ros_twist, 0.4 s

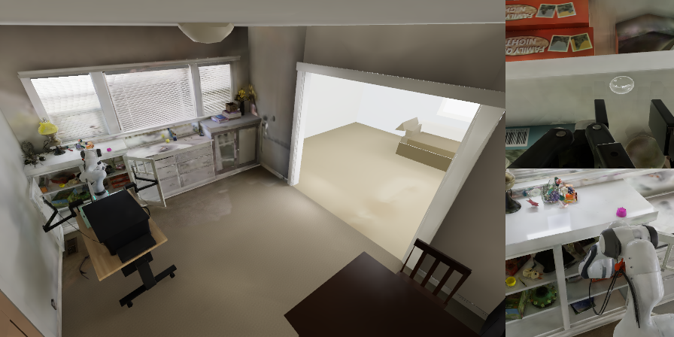R 672 -205 43, 52 -14 -84, 26 96 0, 35. Camera -2837 270 1842, 61 -60 -51, -70 -71 0

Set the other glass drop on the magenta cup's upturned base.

twist: {linear: {x: 0.004, y: 0.000, z: -0.032}, angular: {x: 0.00, y: 0.00, z: 0.00}}
gripper: {position: 0.035}
